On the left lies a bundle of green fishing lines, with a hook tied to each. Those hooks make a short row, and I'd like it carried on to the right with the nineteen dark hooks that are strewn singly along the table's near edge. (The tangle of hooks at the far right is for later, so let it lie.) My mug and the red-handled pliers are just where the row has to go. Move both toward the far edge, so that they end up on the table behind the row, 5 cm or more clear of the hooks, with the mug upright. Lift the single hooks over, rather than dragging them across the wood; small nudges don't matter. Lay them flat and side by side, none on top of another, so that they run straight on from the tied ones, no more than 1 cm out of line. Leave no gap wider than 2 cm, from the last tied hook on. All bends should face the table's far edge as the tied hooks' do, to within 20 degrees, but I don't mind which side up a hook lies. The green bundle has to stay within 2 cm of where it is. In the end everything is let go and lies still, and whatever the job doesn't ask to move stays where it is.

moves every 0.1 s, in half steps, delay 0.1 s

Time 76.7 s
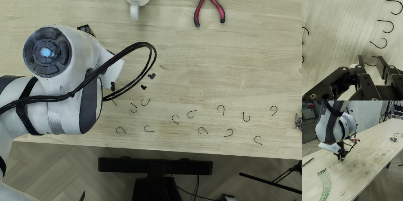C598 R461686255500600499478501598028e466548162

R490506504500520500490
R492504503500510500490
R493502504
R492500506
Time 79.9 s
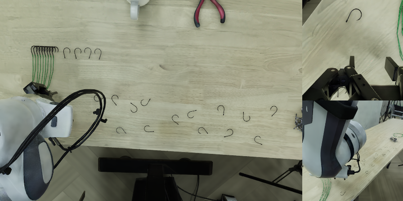C598 R433684221501600496435503576054e455533147

R467486425504462501500
R473488436504464501500
R479494445506464503500
R484498456507464501500
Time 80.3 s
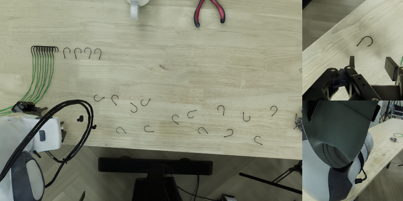C598 R427684212501600496423503564054e454531145

R487500462507468501500
R490498470507474501500
R491500477506472503500
R490504479506468503500
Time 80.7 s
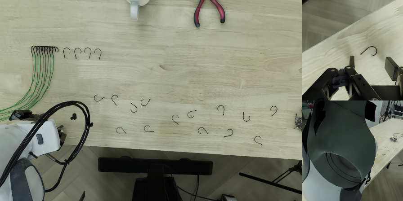C598 R427686209502600496416503554054e454531145

R489508480506464503500
R491508483506472503500
R491508486506466503500
R494508489506456503500
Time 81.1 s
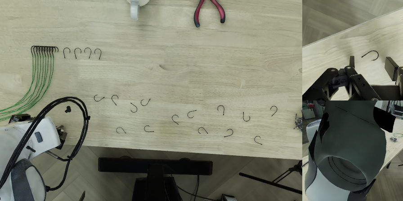C598 R426687208502600496409503541054e454531145

R494506492506464503500
R496504493506476503500
R497502494506486503500
R496502493506490503500
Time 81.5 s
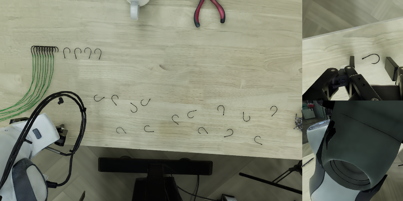C598 R426688207502600497404503529054e455532146

R494500494506492503500
R494500494506494503500
R496500496506494503500
R496500496506496503500
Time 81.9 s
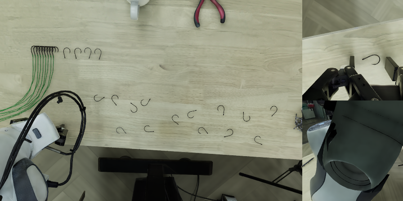C598 R426688207502600497404503527054e455532146

R497500494504496504500
R500498494
R501498496
R501496499
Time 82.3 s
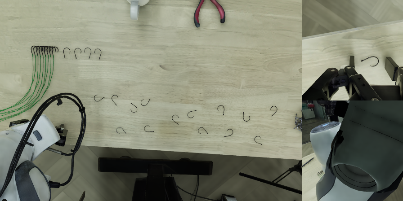C598 R426689207501600499403501526054e456532147

R500494500
R499494499
R499494499
R499494499
R501496499
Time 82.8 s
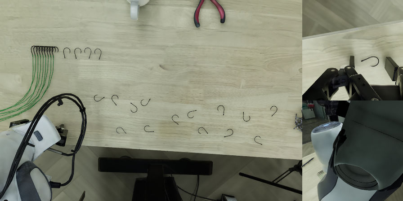C598 R425689207500600499403501526054e456532147

R501496499
hold
hold
hold
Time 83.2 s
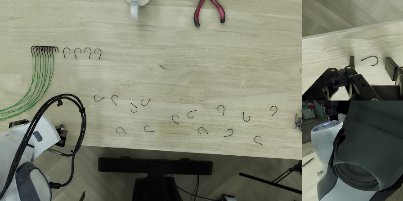C598 R425688207500600499403500526054e456531147

hold
R501500499499500499460
R501500499499500499460
R501500499499502499460
R501500499499502499460
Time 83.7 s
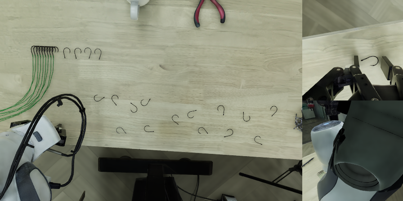C598 R425688207500600499403500526032e456531147

R501500499499500499468
R501502499499500499472
R500500500499502499472
R500500500500502500472
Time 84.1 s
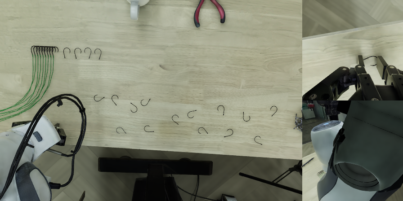C598 R425688207500600499403501526028e456531147

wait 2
R500490503
R500478503
R510466516500518500490
R521458527500534500490
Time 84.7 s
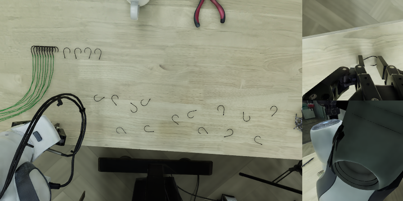C598 R426687207501600499404501527028e457530146

R538462544500544500490
R547470558500548500490
R537482551500538500490
R537494559500538500490
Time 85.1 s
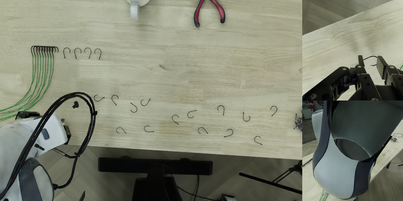C598 R433681214501600499412502547028e459527145

R540500565500540500490
R534506562500536503490
R540512571500538503490
R545516576500542503490
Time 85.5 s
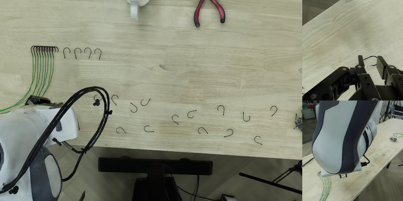C598 R440679222501600499422501562028e461528147

R538520569500536500490
R541522575500538500490
R540522579500540500490
R533522572500536500490
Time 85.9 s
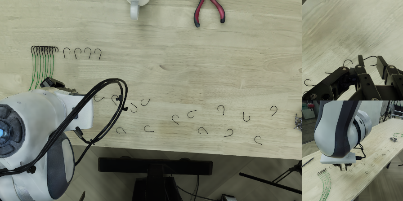C598 R448678231501600499435502576028e463530150

R538522578501538501490
R544522581501542501490
R537522571501536501490
R540524573500540500490
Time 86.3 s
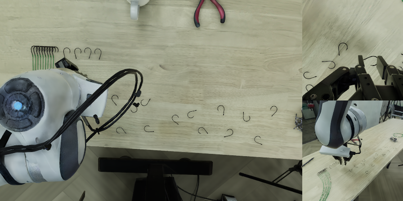C598 R456678240501600499451501587028e464534154

R538526575499544501490
R527526561500536500490
R526528559501536501490
R523530554501538501490
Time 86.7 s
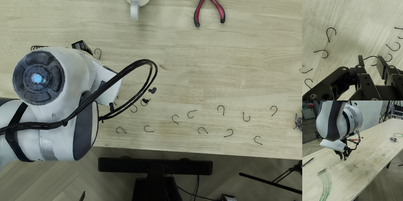C598 R462678248500600499468501595028e465538157

R518530549501534501490
R517534545500536500490
R513536538500536500490
R510538535500536500490
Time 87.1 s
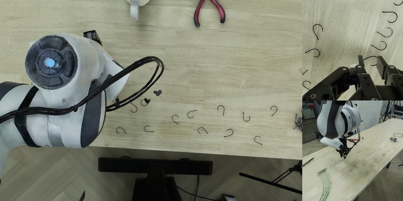C598 R465680252500600499486501599028e466542159

R506534528500526500490
R500534523501528501490
R497536517501534501490
R497534514501534501490
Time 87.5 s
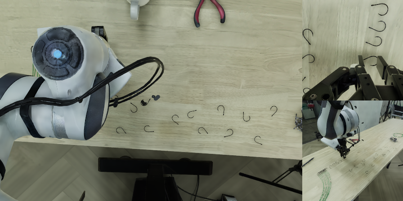C598 R466682254499600499501501600028e465545160

R497534514500540500490
R497532514501548499490
R496528513501536499490
R496526513501522499490
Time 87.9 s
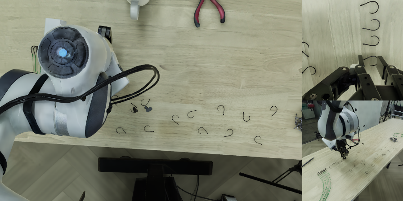C598 R467684254499600499521501598028e464547161

R496524513500510500490
R497524511
R499522513
R497522511
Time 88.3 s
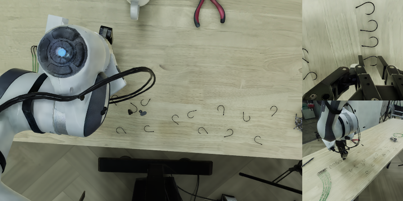C598 R466685254499600499524502597028e463548161

R497522511
R497522511
R499520510
R500514508
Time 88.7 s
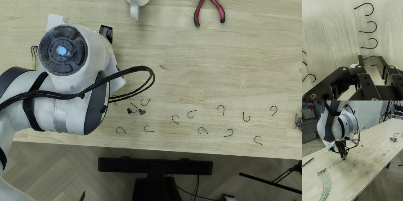C598 R466687255499600499525502597028e463549161

R500508506
hold
hold
R501496499
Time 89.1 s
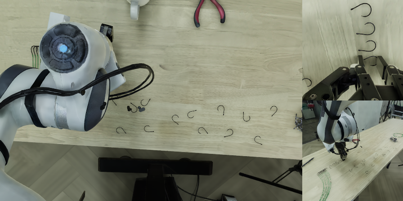C598 R466688256499600499525501597028e463551162

R501496496
R501496496
R501496496
R500496497
R500496497
R499496496
R499496496
R499496496500500500526
R499496496500500500526
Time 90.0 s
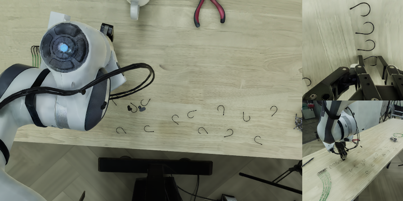C598 R466688256499600499525501597028e463551162

R499482493500500500526
R500468489500500500519
R506462460500492500510
R510460431499482499500
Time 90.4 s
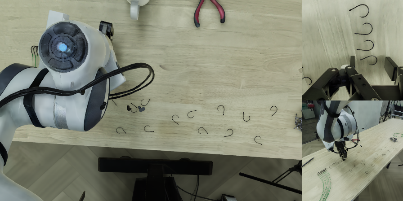C598 R466685256498600499525501597054e463548161

R511470426500480497500
R514478415503476497500
R517486409504474496500
R517492404504474496500
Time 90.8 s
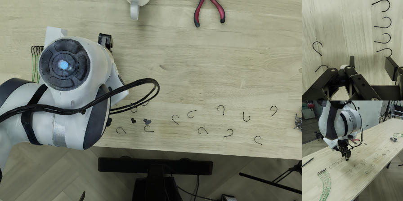C598 R467682246498600497517503599054e463541157

R515496402506472497500
R513498408506470497500
R511496421507472499500
R510500436507472499500
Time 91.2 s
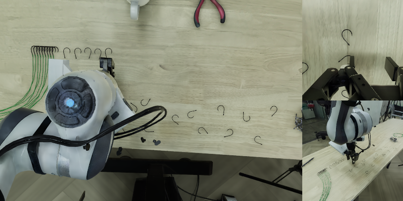C598 R469683232499600496505504600054e464534153

R510504450507474499500
R508508463506476500500
R508508475506480500500
R508510489506480500500
